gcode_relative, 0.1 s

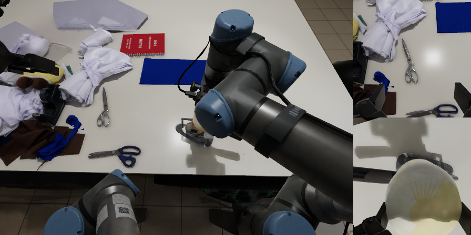R 387 -110 256, 0 0 -100, 26 96 0, 84. L 375 362 444, 51 2 -86, -1 -100 -3, 87. Camera 68 -7 765, 47 2 -88, 2 -100 -1

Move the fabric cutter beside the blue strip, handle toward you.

T1 G91 G1 X0.1 Y0.3 Z1.8 A0.0 B0.0 C0.0 S43.4
